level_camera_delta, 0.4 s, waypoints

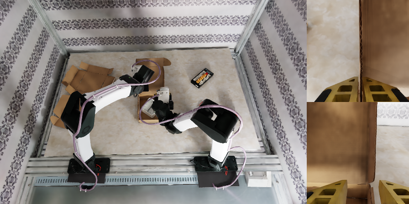R 27 833 514, -3 27 96, 100 -3 4, 33. L -100 811 566, -7 77 64, 100 4 7, 1. Camera 936, -2 87 49, 100 2 0

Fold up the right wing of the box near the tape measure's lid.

R516485482498499502506 L501500498499501499499
